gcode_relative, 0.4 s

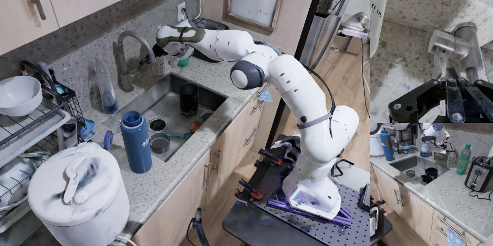R 917 -125 294, 69 29 -66, -38 92 1, 0. Camera 49 772 1095, 39 -58 -71, -83 -56 0

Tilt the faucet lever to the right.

G91 G1 X-0.2 Y-0.6 Z-0.3
